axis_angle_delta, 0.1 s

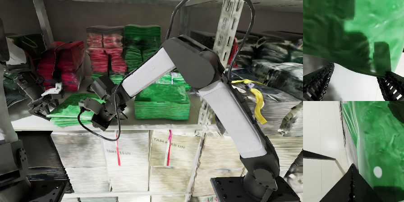R 280 193 8, 25 59 -77, 97 -20 15, 0. L 363 402 17, 1 -38 -93, -99 -16 5, 94. Camera -233 -12 413, 87 -4 -49, -4 -100 2

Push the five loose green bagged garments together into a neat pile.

right position: -0.2 -0.1 2.1; rotation: 0.74 -0.42 0.52 2.3
left position: 0.6 0.3 0.8; rotation: 0.57 -0.77 0.28 2.6
